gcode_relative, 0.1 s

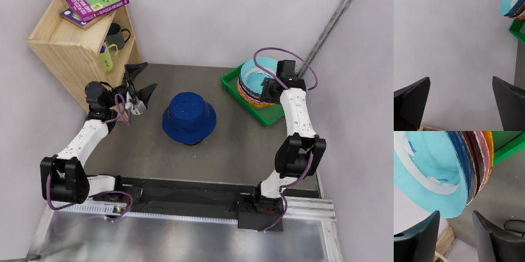R 444 -299 220, 55 -8 -83, -82 13 -56, 45. L 364 160 366, 45 -88 13, -18 -23 -96, 86. Camera -164 -47 958, 47 3 -88, 7 -100 0

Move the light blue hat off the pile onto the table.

T1 G91 G1 X-0.3 Y-0.1 Z0.0 A0.0 B0.1 C0.2 S43.8
